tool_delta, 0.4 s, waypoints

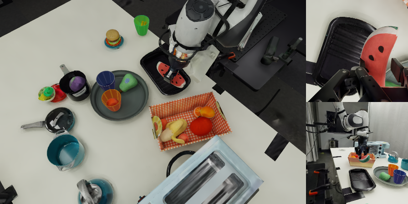R 76 675 462, -11 99 11, -55 3 -84, 46. Camera 811, 0 89 46, 100 0 0

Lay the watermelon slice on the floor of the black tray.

R480436572487520550460
